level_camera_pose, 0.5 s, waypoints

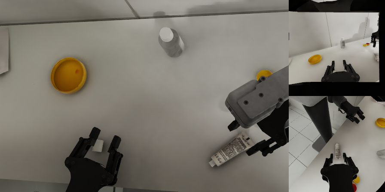R -23 647 87, -63 67 -39, -54 -1 84, 39. L -253 657 93, 38 8 92, 92 2 -38, 33. Camera 701, -26 94 23, 96 27 0
R494662272437567461446499584039 L437664273538508592592502462033

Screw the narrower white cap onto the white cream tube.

R494662272437567461446499584040 L429667267530510595595500469032
